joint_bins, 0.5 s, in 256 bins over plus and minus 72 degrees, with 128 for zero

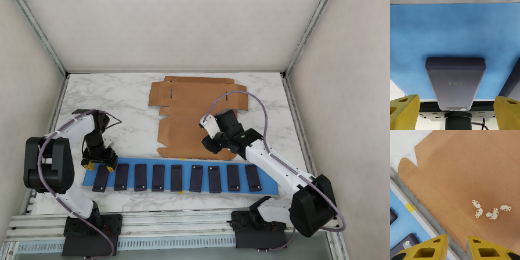R joints 31 73 51 -33 -8 -12, 277 -118 146, 43 41 -80, 69 -73 0, 16. L joints -3 98 61 -75 -1 2, 197 293 61, -37 3 -93, -10 -100 0, 64. Camera -157 -26 977, 50 -5 -87, -3 -100 4

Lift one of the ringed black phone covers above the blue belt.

128 128 128 128 128 128 40 128 130 125 132 128 127 173
